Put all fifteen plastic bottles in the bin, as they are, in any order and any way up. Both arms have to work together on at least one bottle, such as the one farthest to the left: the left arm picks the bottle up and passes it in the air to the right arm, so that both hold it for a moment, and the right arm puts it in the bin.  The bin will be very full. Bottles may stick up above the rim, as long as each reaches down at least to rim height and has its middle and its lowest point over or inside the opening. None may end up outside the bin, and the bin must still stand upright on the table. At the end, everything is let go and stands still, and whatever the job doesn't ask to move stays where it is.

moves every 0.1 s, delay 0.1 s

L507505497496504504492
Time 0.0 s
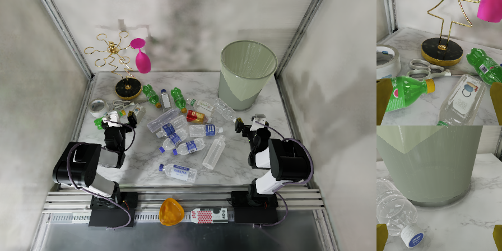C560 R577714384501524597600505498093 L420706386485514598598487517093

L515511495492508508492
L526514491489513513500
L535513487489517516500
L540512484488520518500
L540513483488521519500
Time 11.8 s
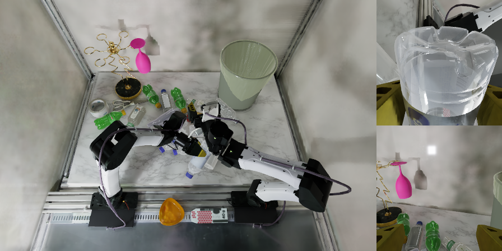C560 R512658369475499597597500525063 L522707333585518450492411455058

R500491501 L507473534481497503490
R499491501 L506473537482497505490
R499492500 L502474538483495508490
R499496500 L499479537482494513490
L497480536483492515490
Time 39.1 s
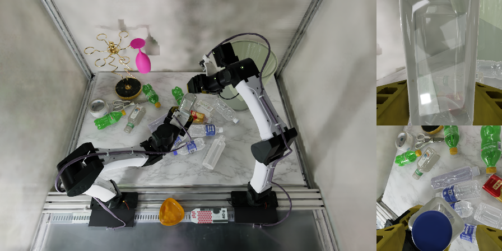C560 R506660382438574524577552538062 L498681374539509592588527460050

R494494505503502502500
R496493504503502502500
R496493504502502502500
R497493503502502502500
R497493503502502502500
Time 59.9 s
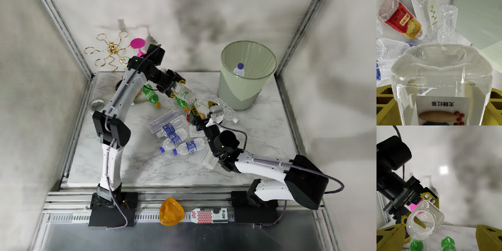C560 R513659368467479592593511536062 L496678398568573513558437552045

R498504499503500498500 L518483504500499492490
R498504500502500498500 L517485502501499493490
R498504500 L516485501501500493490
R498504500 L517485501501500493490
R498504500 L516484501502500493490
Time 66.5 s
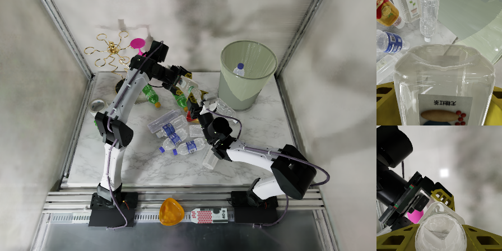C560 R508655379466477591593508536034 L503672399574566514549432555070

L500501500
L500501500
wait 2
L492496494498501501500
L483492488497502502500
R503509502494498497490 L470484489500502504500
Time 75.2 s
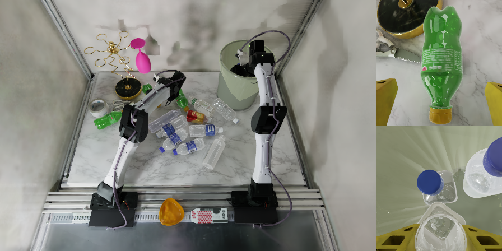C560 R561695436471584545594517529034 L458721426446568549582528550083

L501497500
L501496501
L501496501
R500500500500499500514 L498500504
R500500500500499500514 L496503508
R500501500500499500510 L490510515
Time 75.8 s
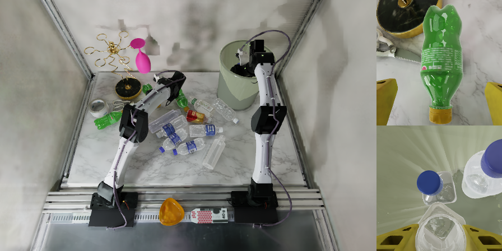C560 R561694436471584547594516529046 L458721426447568550582528550083

R500504499 L485517519501501499500
R500505498 L479524524
R500505498 L475532525
R499493503503500500500 L476536524
R498479508508501500500 L479543522497502501500
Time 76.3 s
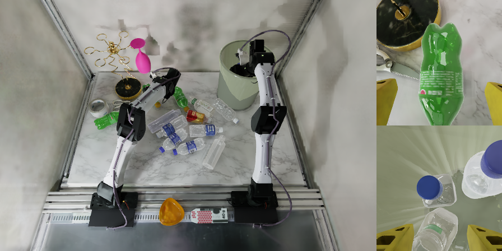C560 R561695436471584546594516529046 L453721433448567553583524550083

R503463509513503500500 L485544517496502502500
R508449510516506501500 L488538513496502501500
R511438509518508501500 L491533509497501501500
R514425502519510500500 L493528506
R516418494519512499500 L494526504
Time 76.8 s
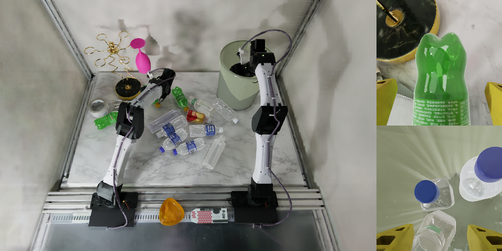C560 R562692437473582550595515527046 L448727438449567553584525549083

R512430494517510499500 L494527502496499501500
R512434491515510499500 L494528500496499501500
R510449496513508499500 L494527500496499501500
R510452487511510498500 L494525500496499501500
R510448478511512497500 L494522500497499501500
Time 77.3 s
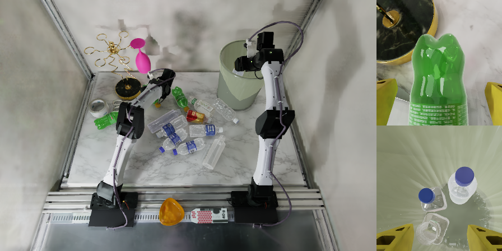C560 R566677434479577560597511520046 L448729438449567553584525548083

R510439470512513497500 L496514501
R507437479515511497500 L499502502
R505442479515511497500 L501496502
R502454479512510497500 L502495502
R501462478510509497500 L501496501
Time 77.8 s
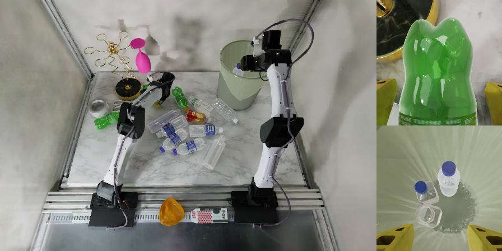C560 R570666424489576565599506509046 L446735438448569551583528548083

R500461481511509497500 L501496501
R501461483511508498500 L501496501
R501464489511506499500 L501496500
R500466491511505499500 L501496500
R499469491510505499500 L501497500
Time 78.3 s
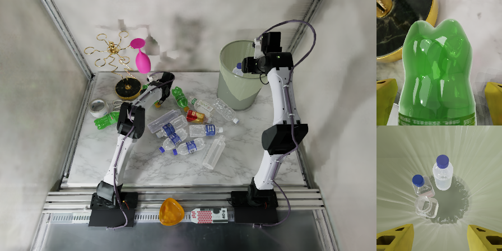C560 R570662418497575566600502503046 L446735438448569551583527548083

R498470490510505499500 L501497500
R498467490511504500500 L501497500
R498467489511504500500 L501497500
R499466490511504500500 L500497500
R498468492511504500500 L500497501
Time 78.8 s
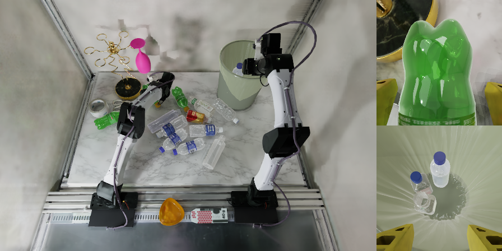C560 R571660414499575566600501500046 L446735438448569551583527548083

R498470494510503500500 L500497501
R498473496510503500500 L500497500
R498473497510503500500 L500497500
R498473497510502501500 L500497500
R497472497510502501500 L500497500
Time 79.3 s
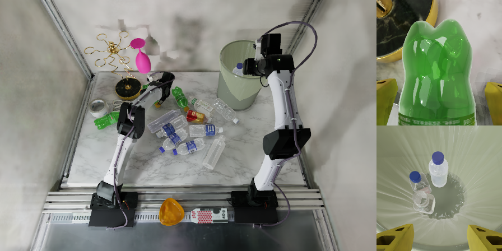C560 R571660414501574567600500499046 L446735438448569551583527548083

R498474498509502501500 L500498500
R499482500507502500500 L500498500
R500493502503501500500 L499498500
R501501503 L500498500
R500505502 L500498500
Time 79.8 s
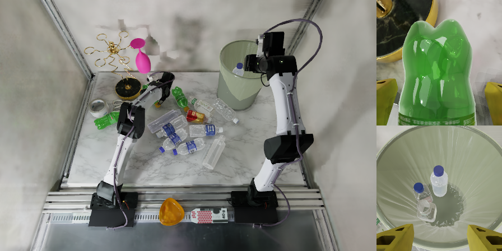C560 R570652413502568574600501497046 L446735438448568551583527548083

R500505501 L500498500
R500505501 L500498500
R500505501 L499498500
R500505501 L500498500
R500504501
R500504501 L500498500
R500504501
R500504501 L500498500
R500504501
R500504501
R500504501
R500504501
R500504501
R500502500
R500501500
hold
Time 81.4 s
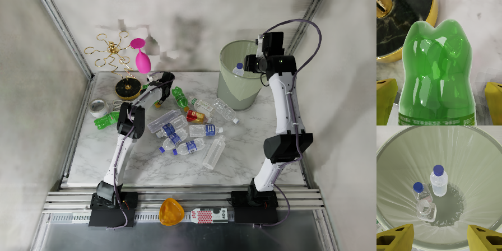C560 R570653413502568573600500497046 L446735438448568551583527548083

hold
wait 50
R496493502506500499516 L499500500500500500463
R492485504513499498516 L500500500500500500463
R482482499519498496509 L500500500500500500481
R473473490525496494500 L500500500500500500491
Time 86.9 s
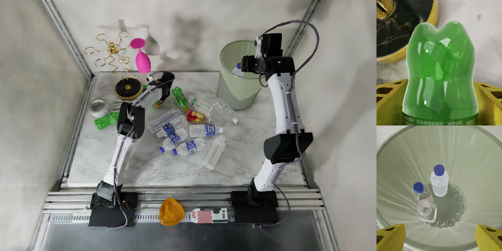C560 R569655414502568573600500498062 L446734438448568551583527548056

R467465482530495493500 L500500500500500500491
R467461479534495493500 L500500500500500500491
R480464488528498495500
R482471489526499495500 L501491492497499500490
R480477487526499495500 L503483483495499501490
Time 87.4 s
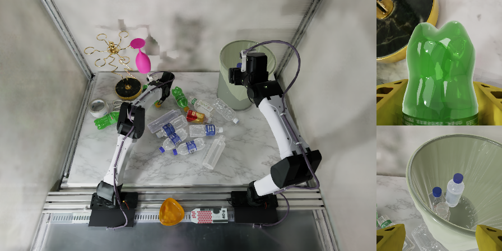C560 R555654406498550587600493507062 L446734438448568551583528548056

R482485484521498496500 L503482483495498501490
R482481483521498497500 L510475481497499499490
R487475485522499498500 L518470480498499497490
R484482481521499497500 L522467476497500496490
R486483483518498497500 L519473479498500496490
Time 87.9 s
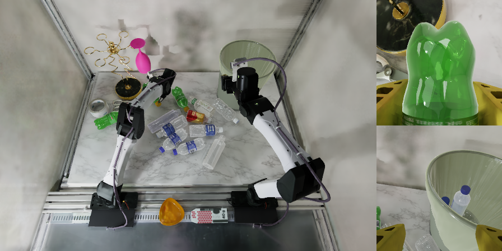C560 R546655400495535593598486511062 L449725433448570548583529548056

R488483484518499498500 L522478479497501492490
R488484483518499498500 L526482478496502489490
R484487479519498498500 L532484477496503486490
R488486482517499499500 L530487480496504487490
R490485482517499499500 L533484480497505485490
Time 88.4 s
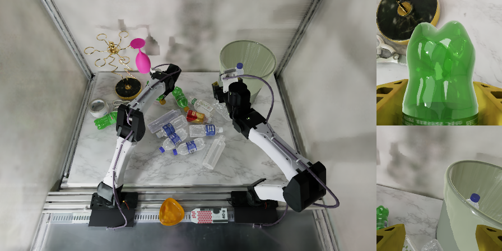C560 R537658394490524597597479515062 L458713427455574550586522546056

R489485481518499500500 L533482480497505484490
R486488478518498499500 L535481478497505483490
R489487481516499500500 L531487481497505486490
R491486482517499500500 L532486480497505485490
R491486480517499501500 L533485480496506484490
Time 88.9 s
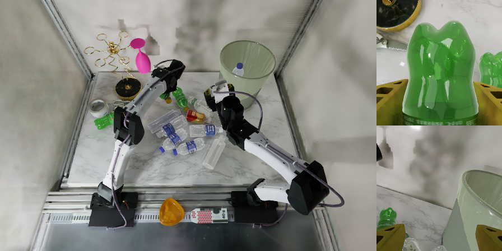C560 R529660388485513598594473518062 L468703421470580552591508540056

R488489477517498500500 L536481478496506482490
R491487480515499501500 L531484482497506485490
R492486480516499501500 L533481481498506484490
R492489480516499501500 L534480480498506483490
R488495477516498500500 L537478478497507481490
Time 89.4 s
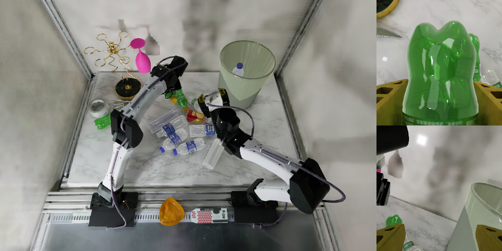C560 R522661382479499598592467520062 L478693414488583554594492534056

R491496482513499500500 L532483482497506484490
R491496483513499500500 L534482481497507484490
R491496482514499500500 L535480480497507483490
R487499478514498499500 L539477477497508481490
R492499482512499500500 L533481481498507484490
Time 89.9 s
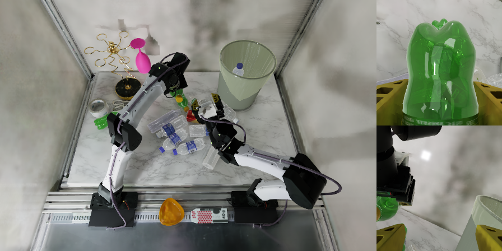C560 R515662376473488596590462520062 L487685409503584554594479528056

R494497483512500500500 L531481482498506484490
R497495484511500501500 L530483484498506485490
R496498483510499501500 L530485486497506485490
R497499484509499501500 L529486486498506486490
R499499486508500501500 L526488487498506487490
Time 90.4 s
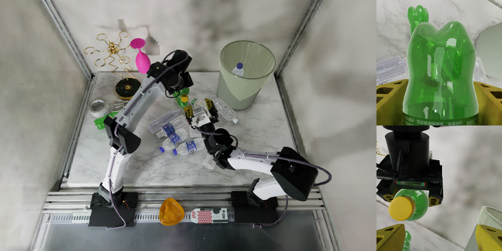C560 R509663371469479593588458520062 L495677403518583553591465523056

R502499489506500501500 L521494490497505490490
R502500490505500500500 L520496493497504491490
R502502490504500500500 L520499494498504492490
R500505490503500499500 L520499494498504492490
R500507490 L520501494497505492490
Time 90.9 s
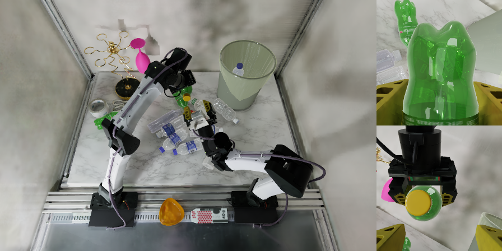C560 R507663369468474591588456518062 L499672400526581553589458520056

R501506491503500499500 L520499494498504492490
R501506491 L519497494498504492490
R502506492 L518496495499504493490
R504504493 L516497497499504493490
R506503494 L514497498499503494490
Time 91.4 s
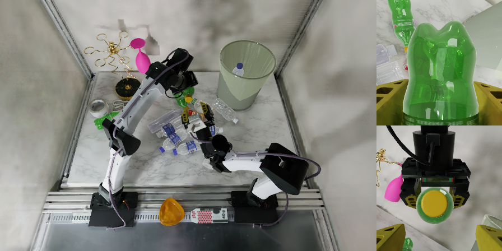C560 R505664368467473590587455518062 L501672399528581551588457520056

R506504494 L513497499500503494490
R505504494 L513497499500503494490
R505505495 L513499499499503494490
R504503496 L512500500499503495490
R503500497 L510500501500502496490
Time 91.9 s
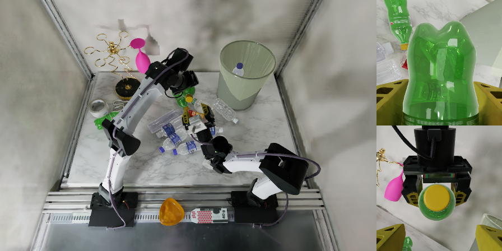C560 R506665367467472590587454518062 L503671398532581550587454519056

R502499498 L508500502
L505501503
L502502502
L500503502
L499503501
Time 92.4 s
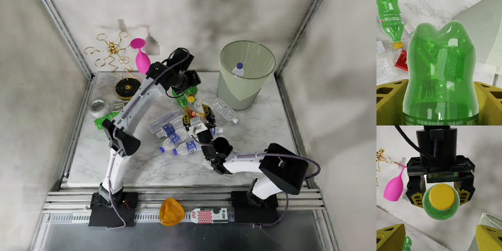C560 R507665366467472590587455517062 L505670398535579550586451517056

L499503501
L499503501
L499503501
L499502500
L499502500
L499502500
L499502500
L499500501
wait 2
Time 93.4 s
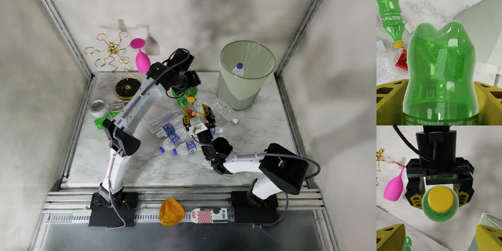C560 R507665366468472590587455517062 L505671398535580550586452517056

hold
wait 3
R496497509
R493494515
R491492520
R489491522 L499502500
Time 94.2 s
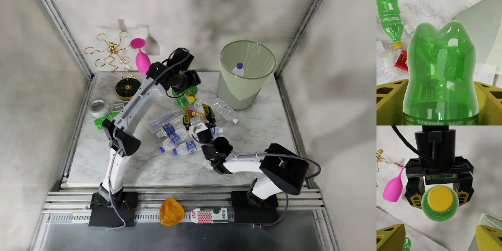C560 R507663367468471590588455516062 L505670398535579550585451517056

R487496521 L499503500
R485501519498497497500 L499503500
R485503517498496497500 L499503500
R485502516498496498500 L499503499
R485502516498497499500 L499503500
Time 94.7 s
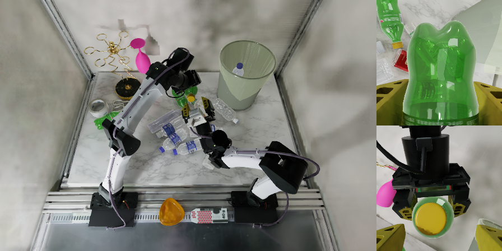C560 R506660372470470591588455515062 L505670398535579550585451517056

R485502516498497499500 L500503499
R487502514498497499500 L500503499
R489503512499497499500 L500503499
R490504510499497499500 L499502500
R490504509499497499500
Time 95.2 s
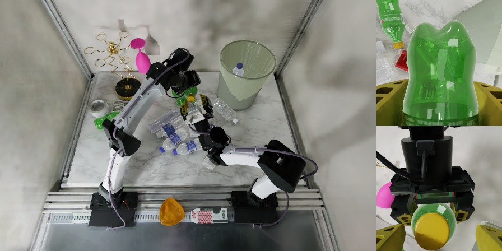C560 R505659374469471591588455515062 L505671398535579550586452517056

R491502508
R491502508
R493503507
R495503504
R497502502
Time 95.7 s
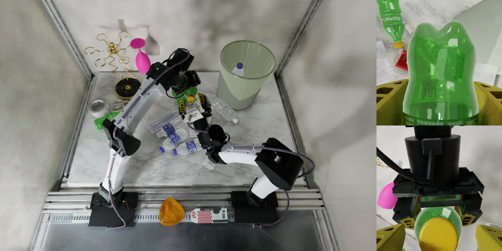C560 R503660376467472590587454517062 L505671398535579550586452517056

hold
hold
hold
R501500500500501500460
R501500500500501500460
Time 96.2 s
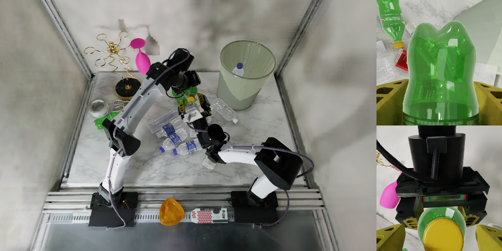C560 R502660377466472590587454518053 L505671398535579550586452517056

R501500500500501500477
R500500499500500500494
R500500499500500500494
R500500499500500500494
R500500500500500500504
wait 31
L500499500500500500525
L500499500500500500525
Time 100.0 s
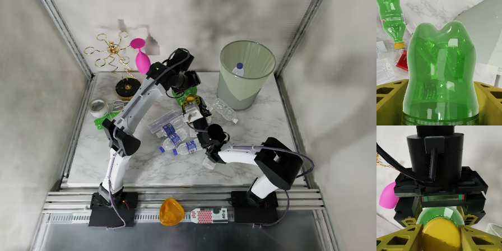C560 R502660377467472590587454518029 L505671398534579550586452517059

L500500500500500500517
L500503500
L500504499
L500504499
L495501493498500503500
L490498487497500504500
R507514500492502498500 L486487480497502504500
R513527501484503497500 L483477473497504503500
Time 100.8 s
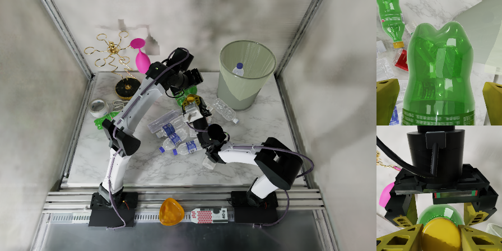C560 R502661377467472590587454518029 L504670397535580550586452518079

R528530498477506496500 L479467474501509502500
R542525493474508497500 L476467475502515502500
R539518493480508498500 L480476479502514503500
R541514495481508499500 L478487486501514505500
R542516496479508497500 L478497489500516507500
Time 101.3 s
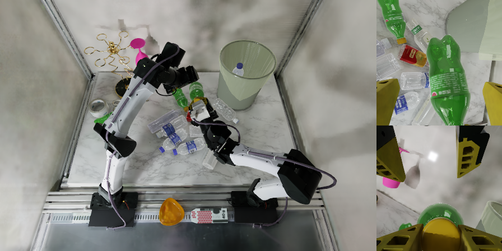C560 R510664375469492595587458525029 L499660392540578549586450509079

R535513497483507497500 L483501490500514506500
R535493497486507501500 L482503490500513506500
R531481499487507502500 L482506489499514507500
R529478500489507503500 L485505491500513506500
R527470501491506504500 L485509493499513506500
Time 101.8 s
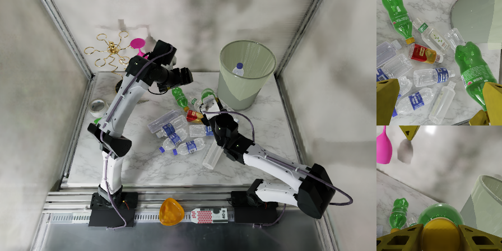C560 R523662376479512597589462524029 L493661391542580543589456496080

R525470502491505503500 L484513491498513507500
R524466504490505503500 L485512491499513506500
R518475501493503503500 L487508491499510505500
R515477503493503503500 L488507492500510504500
R514481506492503502500 L489506493500511504500
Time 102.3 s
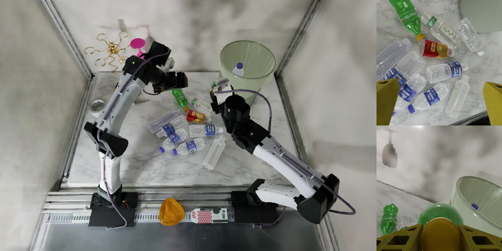C560 R530649379485518597592468521029 L489666391541584537591461488080

R516470511492504502500 L487510494500511505500
R513473508494503503500 L489507496500510504500
R514477511494503502500 L489510494500510504500
R516482515493504501500 L489510494500511504500
R519477520492505501500 L487514494499512505500
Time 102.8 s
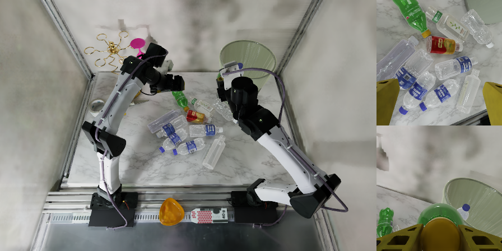C560 R536636385490525596595472517029 L485671390539586531592466480080

R515482514494504501500 L490507496500510503500
R517486515494504501500 L490508496500510503500
R520491519493505501500 L489512494499511504500
R525489527492507501500 L488517493499512505500
R518493519494505501500 L490511494499510503500
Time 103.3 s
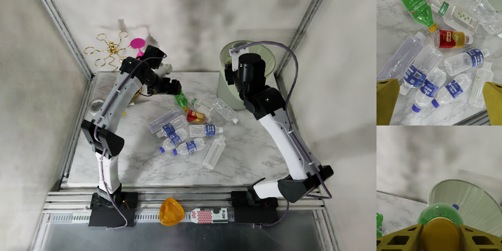C560 R545628395499531595596475510029 L481676390538589526591470472080

R518500518493505501500 L490509494500510503500
R521506521491506501500 L490508495501510503500
R528506530491508502500 L488513495500511504500
R522507522493507501500 L490509495500509503500
R519516519492506501500 L491508496500510502500
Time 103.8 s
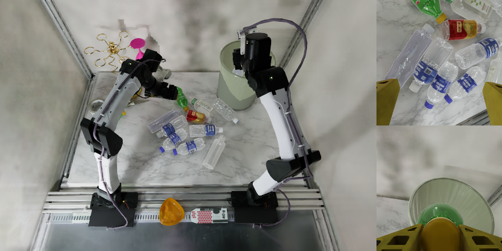C560 R553627405507538592597477503029 L478681389535591522590474465080

R518520518491506502500 L490511496500511502500
R522520525491507503500 L488515495499512503500
R519518520492506502500 L491512495499510503500
R517523518492506502500 L492511495500510502500
R516525516492506502500 L492513494499511503500
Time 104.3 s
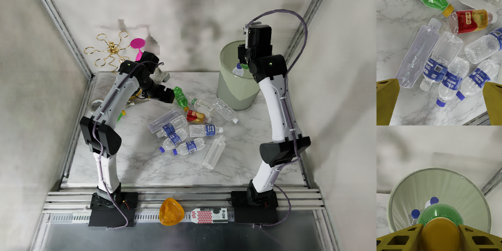C560 R561635414514549586598478497029 L474686390534592518587477457080

R519527521492507502500 L489518494498511504500
R517523518493506502500 L490512495499509503500
R517526518493506501500 L490515495498510503500
R516528517493505502500 L489517495498510503500
R519530520493506502500 L488520495498511504500
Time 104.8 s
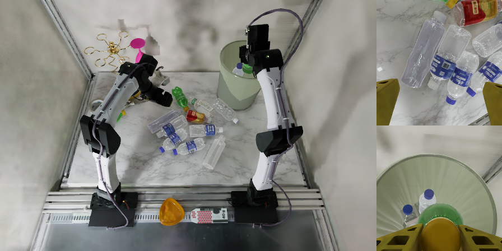C560 R566645422518557580598480492029 L471690389532594515584480449080

R517526517494505501500 L489518495498509503500
R516529517494505502500 L490517495498510503500
R515530517494504502500 L489518495498510503500
R517532520494505503500 L488521495497511504500
R515528517495505502500 L489519494497509504500
